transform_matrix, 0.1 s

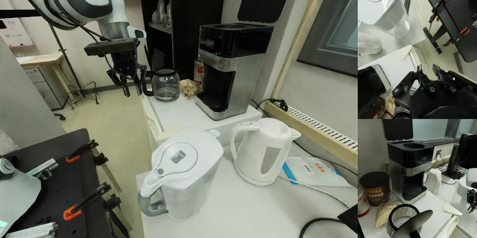R 402 128 165, -1 -20 -98, -84 54 -10, 40. Camera 294 -375 414, 41 68 -61, 85 -53 -2
matrix: -0.548 -0.837 -0.007 0.402 -0.819 0.538 -0.202 0.128 0.172 -0.105 -0.979 0.165; gripper: 0.040

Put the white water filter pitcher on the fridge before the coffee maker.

matrix: -0.402 -0.913 -0.073 0.348 -0.800 0.389 -0.456 0.048 0.445 -0.125 -0.887 0.133; gripper: 0.041
